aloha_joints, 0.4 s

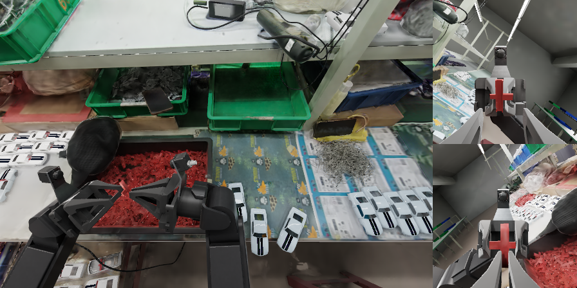R joints -52 15 17 -54 -104 42 73, 583 -103 283, 13 99 9, 82 -6 -56, 6. L joints 48 3 -16 50 88 -47 -51, 579 -56 280, 17 -92 35, -82 7 57, 38. Camera 484 -276 634, 52 3 -85, 0 -100 -4
[0.846, 0.053, -0.277, 0.875, 1.544, -0.813, -0.893, 0.38, -0.906, 0.266, 0.291, -0.936, -1.820, 0.740, 1.280, 0.06]

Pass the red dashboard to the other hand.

[0.846, 0.050, -0.277, 0.875, 1.548, -0.813, -0.893, 0.38, -0.910, 0.269, 0.292, -0.939, -1.818, 0.736, 1.280, 0.00]
